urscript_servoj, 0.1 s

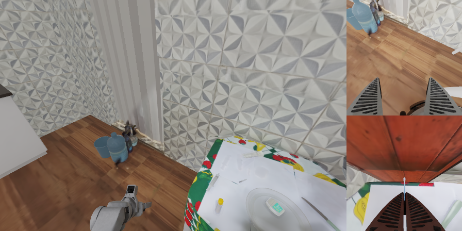R joints 61 -68 -162 -68 -155 24 -48, 356 -743 72, -14 -37 -92, -87 48 -6, 2. L joints 67 0 0 -102 0 54 -1, 442 218 -152, 51 -2 -86, -1 -100 2, 119. Base. Camera 47 23 692, 84 1 -54, 0 -100 0
servoj([1.0651, -1.1893, -2.8265, -1.1945, -2.7132, 0.4132, -0.8320]) # right
rq_move(252) # right
servoj([1.1687, -0.0026, 0.0065, -1.7794, -0.0078, 0.9504, -0.0097]) # left
rq_move(2) # left
set_base([0.000, 0.000, 0.0000])

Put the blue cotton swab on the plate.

servoj([1.1266, -1.2054, -2.8567, -1.2262, -2.7391, 0.4274, -0.8517]) # right
rq_move(251) # right
set_base([0.000, 0.000, -0.0006])
